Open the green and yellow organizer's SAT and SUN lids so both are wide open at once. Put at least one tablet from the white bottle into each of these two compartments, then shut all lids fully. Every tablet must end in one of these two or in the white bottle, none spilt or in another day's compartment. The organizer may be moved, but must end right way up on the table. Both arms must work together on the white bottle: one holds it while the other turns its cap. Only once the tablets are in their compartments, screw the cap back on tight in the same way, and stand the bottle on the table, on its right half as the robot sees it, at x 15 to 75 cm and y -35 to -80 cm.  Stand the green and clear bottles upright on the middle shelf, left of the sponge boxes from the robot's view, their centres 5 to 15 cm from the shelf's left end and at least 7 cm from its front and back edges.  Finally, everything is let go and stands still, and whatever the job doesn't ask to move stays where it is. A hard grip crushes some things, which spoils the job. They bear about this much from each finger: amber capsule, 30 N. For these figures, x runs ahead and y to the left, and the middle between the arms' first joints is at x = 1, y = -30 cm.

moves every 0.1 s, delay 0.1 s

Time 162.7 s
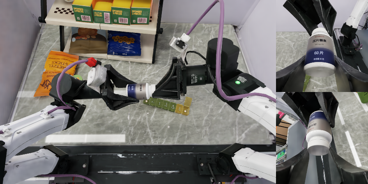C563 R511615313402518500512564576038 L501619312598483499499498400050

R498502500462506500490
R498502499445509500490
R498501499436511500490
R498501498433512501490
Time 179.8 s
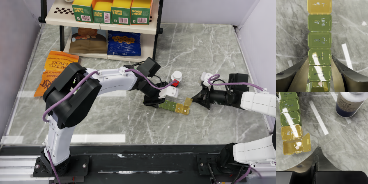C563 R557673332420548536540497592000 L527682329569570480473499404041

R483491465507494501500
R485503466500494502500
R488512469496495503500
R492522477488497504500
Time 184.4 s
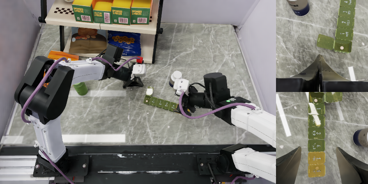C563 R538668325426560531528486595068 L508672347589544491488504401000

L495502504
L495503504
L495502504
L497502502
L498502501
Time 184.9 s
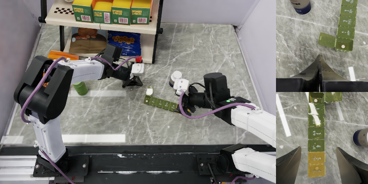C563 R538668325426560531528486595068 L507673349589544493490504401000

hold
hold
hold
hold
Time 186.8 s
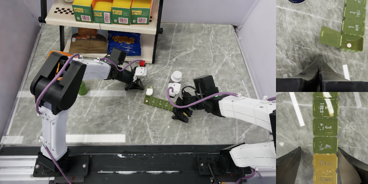C563 R539682322432571517528504596068 L511684348587547486486497401000

R496493512502501501460 L517477487505505497500
R498495508502501501460 L513469485506504497500
R499498503501500501460 L508466479506504497500
R500500500500500500461 L505465471505505497500
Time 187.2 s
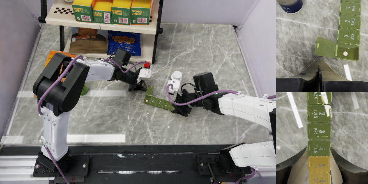C563 R538681325431570519529502596040 L514680346588546485484500401000

R500499500500500500461 L502477464502505499500
R500500500500500500461 L499490461499505500500
L497507468495504502500
L497517476494503503500
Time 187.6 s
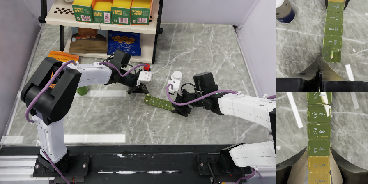C563 R538681325431570519529502596040 L513676338587546483480500402000

L499522483493502504500
L499530484491502505500
L498529484491502505500
L498526484492501506500
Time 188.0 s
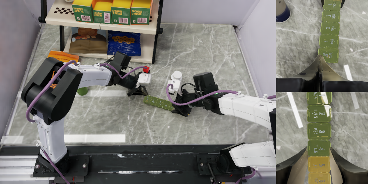C563 R538681325431570519529502596040 L514678338588543480479499402000

L496523485494500507500
L495524485494500508500
L495524485494500508500
L495524485494500508500
L495510485494500508500
L495496485494500508500
L492482486495501507500
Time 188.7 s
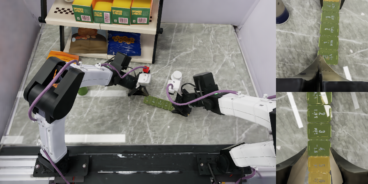C563 R538681325431570519529503596040 L514678337587544479478496402000

L490468488497502506500
L492465492500502504500
R500500500500500500529 L488456500506502500540
R500500500500500500529 L483454502508501497540
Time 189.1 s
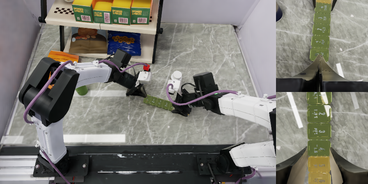C563 R538681325431570519529502596053 L511670335585546476477493403023

R500500500500500500527 L481461501508501497540
R500491499504500502500 L479467502508493496540
R501482498508500503500 L481474498507486495537
R503468497513500505500 L480481495505480495523
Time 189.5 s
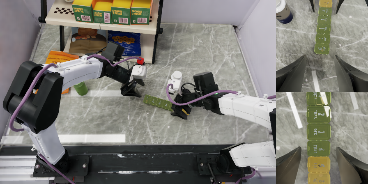C563 R537677326430568523529498596068 L504663334588545485484498401078

R506461494515499506500 L480484501505475495500
R518466487507499504500 L483484510507473494500
R529475481498499501500 L484486513508472494500
R530490477491499499500 L488487513507477495500
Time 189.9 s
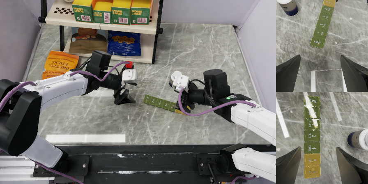C563 R541664328427559534531484594068 L499661332591542503503500400079

R530490475487497499500 L488487514507477495500
R530486473485495499500 L487487515507476495500
R528487475485495500500 L486490512506478496500
R524488473486494501500 L483489511507475496500
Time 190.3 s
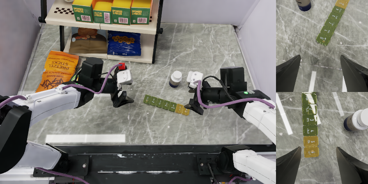C563 R552658327430563532534490593068 L495660333590539520521502402079

R518493469485493501500 L481487513508473495500
R511499471487494502500 L477489511508470494500
R503500476490495502500 L476489511508469493500
R497502480492495503500 L476488513509468493500
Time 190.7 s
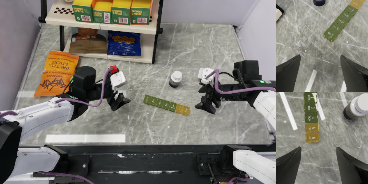C563 R558656323430567525531497595068 L488661334582535545546505411079

R495501484493496503500 L476488512509467493500
R495500487495497504500 L477487511510467493500
R496499489495498504500 L476487511510467492500
R496499491496498503500 L473488511510466492500
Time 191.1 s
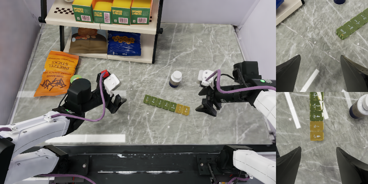C563 R557656321429567522529500596068 L483661334571532563565507424079

R498500494497499502500 L471488511510466491500
R499500497 L470487510510465491500
L469486510510465491500
L469486510511465490500
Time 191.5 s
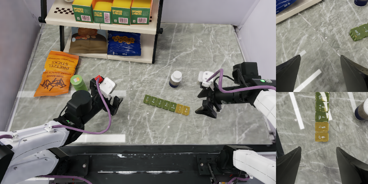C563 R556656319427566519528503596068 L476663335550526582584507446079

L467487509511464490500
L466490507510464490500
L464491505510464490500
L463491505510464490500
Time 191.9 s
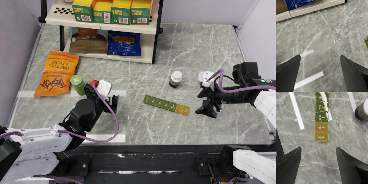C563 R556656319427566519528503596068 L471664336530521593594507468079

L462492503511464490500
L462493502511464489500
L462493500511464489500
L462493499511464488500
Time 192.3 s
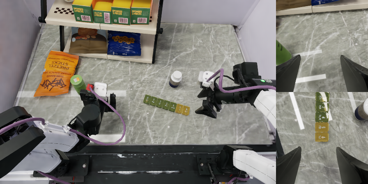C563 R556656319427566519528503596068 L462667338500516599600505499079

L463492497512464488500
L472490497510472489500
L476490498510474490500
L480489499511477489500
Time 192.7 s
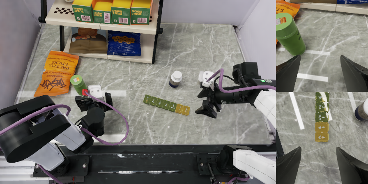C563 R556656319427566519528503596068 L455668337480512597598502520079

L481493499510478491500
L484495497508482493500
L486493497508483492500
L488492497508484492500
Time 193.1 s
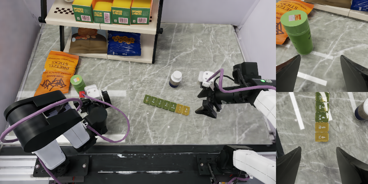C563 R556656319427566519528503596068 L451669338467509594594497534079

L488496496506485493500
L489497495505487495500
L489498495504488496500
L489500495503489498500
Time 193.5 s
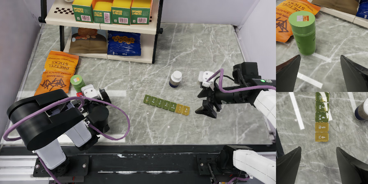C563 R556656319427566519528503596068 L449668338459507591590491542079

L491500495503490499500
L492500495502492499500
L493498496502493499500
L494495496503494498500
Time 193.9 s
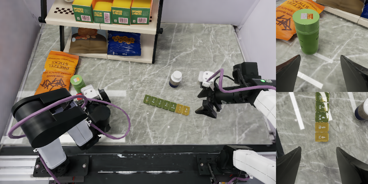C563 R556656319427566519528503596068 L449670337456508589589491545079

L495494496503494499500
L495494496503494499500
L496494497503495499500
L498495498503497498500
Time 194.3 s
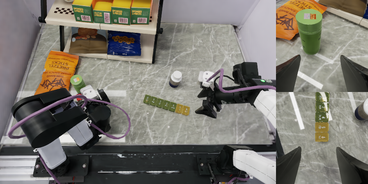C563 R556656319427566519528503596068 L447669337453507588587491548079

L499496499
L500497500
L501498500
hold
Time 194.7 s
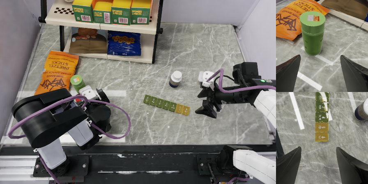C563 R556656319427566519528503596068 L447668337451506587586488549079

hold
hold
hold
hold
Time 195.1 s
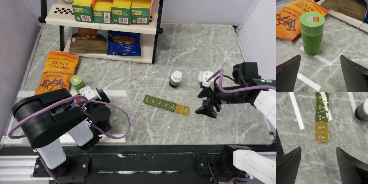C563 R556656319427566519528503596068 L447668337451505587586488549079

L496513504496498504500
L492524508493495507500
L486536514490491510500
L482540517489489511500
L482534514491490509500
L481524513493490506500
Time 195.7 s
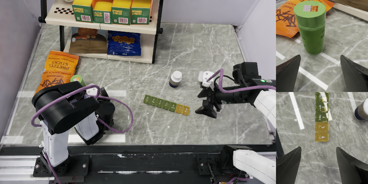C563 R557656319427566519528503596068 L444678342443508582582500557079

L481516513496490504500
L480512514497490503500
L481513511497491503500
L484511508497493503500
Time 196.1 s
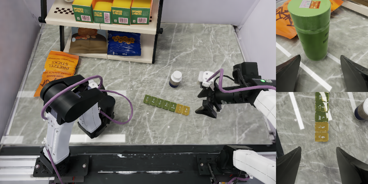C563 R557656319427566519528503596068 L440681346436508576576500564079

L486508507498494502500
L487507506498494502500
L487506506498494502500
L488507506498494502500
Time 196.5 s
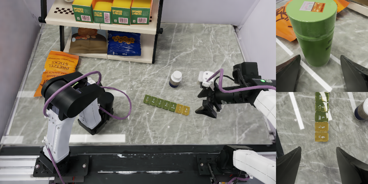C563 R557656319427566519528503596068 L437681348433508573574498568079

L488508505497495502500
L489509502496496503500
L491508500496497503500
L493508499496497503500
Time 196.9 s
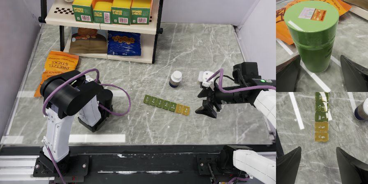C563 R557656319427566519528503596068 L436681349431507572572497569079

L494508499496498503500
L494508499496498503500
L493508498496498503500
L494507498496498503500
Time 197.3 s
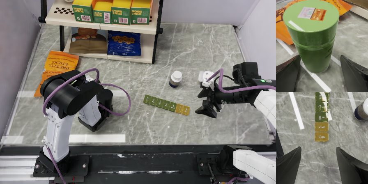C563 R557656319427566519528503596068 L436682349430508571572499570079

L495505499497498502500
L498502499
hold
hold
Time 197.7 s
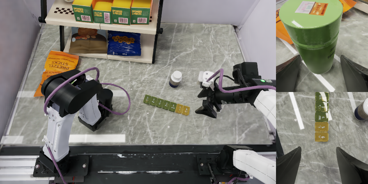C563 R557656319427566519528503596068 L435683349429508570571503571079

hold
hold
hold
L500499500501500499460
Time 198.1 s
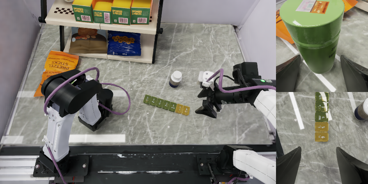C563 R557656319427566519528502596068 L434683349429508570570503571073

L500499500501500499460
L501499500501501500460
L501499501501501500460
L500499501501501500460
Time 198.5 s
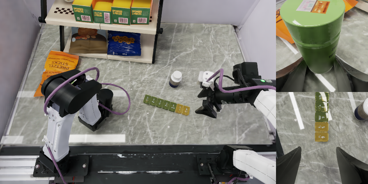C563 R557656319427566519528502596068 L435683349429508570570501571052

L500499500500501500460
hold
hold
L500486499
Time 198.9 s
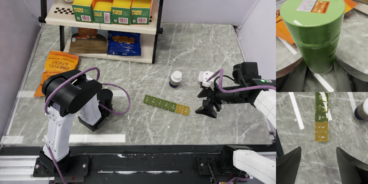C563 R557656319427566519528502596068 L435683349429508570570501571052

L500471499
L500453500
L501441501
L497442503499505502490
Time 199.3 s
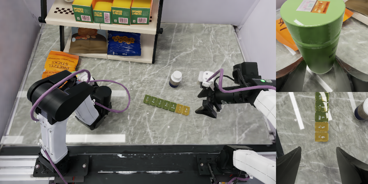C563 R557656319427566519528502596068 L435667350430506571570494571052

L492447505496509505490
L487454513496516507490
L486455521497523508490
L488456527500528507490
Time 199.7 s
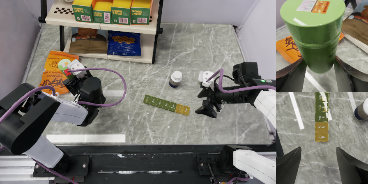C563 R557656319427566519528502596068 L429651353436503576576495564052

L493456531502532507490
L498458533503535506490
L501460534503537506490
L504459535503539506490
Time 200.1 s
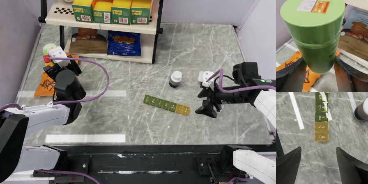C563 R557656319427566519528502596068 L420639361454498589589497546052

L507454537505540505490
L510447538507540504490
L511443536509541503490
L513445539508539502490
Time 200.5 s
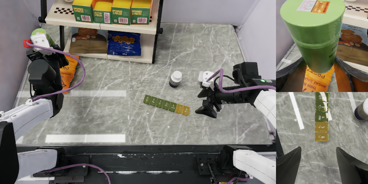C563 R557656319427566519528502596068 L416630370477495597597498523052

L514448542507537502490
L519465537504530501490
L522480526502523500490
L521488514501516499490
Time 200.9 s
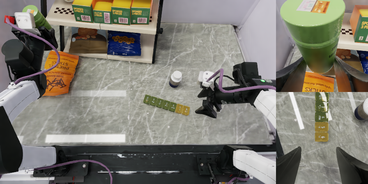C563 R557656319427566519528502596068 L416619381501490599600500499052

L516488511502511498490
L511483511503507498490
L508481512504506498490
L508481511503505498490
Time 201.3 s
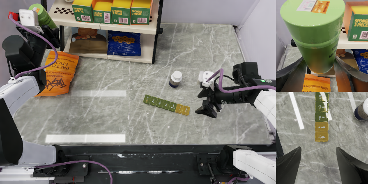C563 R557656319427566519528502596068 L418621384507492599600500493052

L507481509504505498490
L508482506504505498490
L507483504504504498490
L507483504504504499490
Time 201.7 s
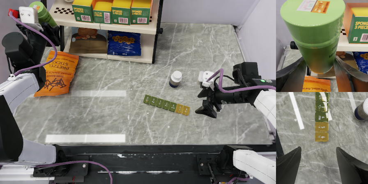C563 R557656319427566519528502596068 L418620385508493599600500492052

L507482503504504499490
L506482503504504499490
L506484503504503499490
L504490501502502499490
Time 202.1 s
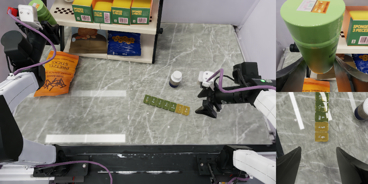C563 R557656319427566519528502596068 L419617386510490599600500490052

L503496500
L501498500
L500498500
hold
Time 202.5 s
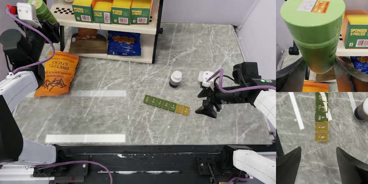C563 R557656319427566519528502596068 L419616386510489599599499489052

hold
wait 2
L498501509500498500490
L497502519500497500490
L499504529499497500490
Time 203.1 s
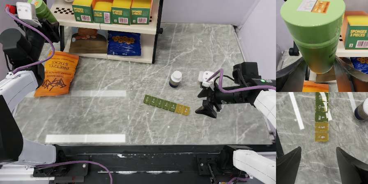C563 R557656319427566519528502596068 L419615388510489599599499489052

L501510533497498500490
L503512532497498500490
L503511531497498501490
L503514527496498501490
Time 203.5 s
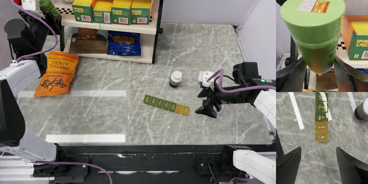C563 R557656319427566519528502596068 L420617398511490599599498489052

L503517523495499502490
L502521517494499502490
L501524514493499503490
L501525513493498503490
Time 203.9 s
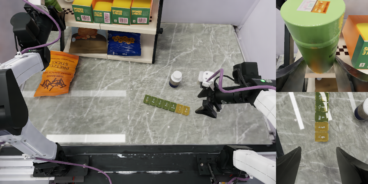C563 R557656319427566519528502596068 L421620404511494599599498489052

L502525513493498503490
L502523514493498502490
L501521515494498502490
L501517518495498502490
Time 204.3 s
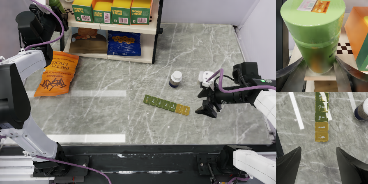C563 R557656319427566519528502596068 L421624408511498599599498489052

L502517519495498501490
L503519519494498502490
L503520517494499502490
L502519516492499502490
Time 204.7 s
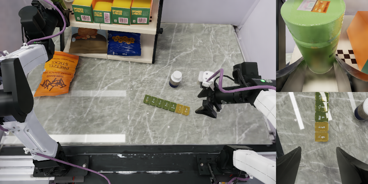C563 R557656319427566519528502596068 L422624415511499599599498489052

L502518515491499502490
L501518510491499502490
L503511511494499502490
L505503512497500502490
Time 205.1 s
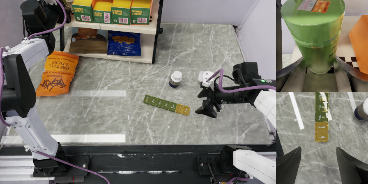C563 R557656319427566519528502596068 L422625418511503599599497489052

L504502511
L504504507
L502507503
L501509502
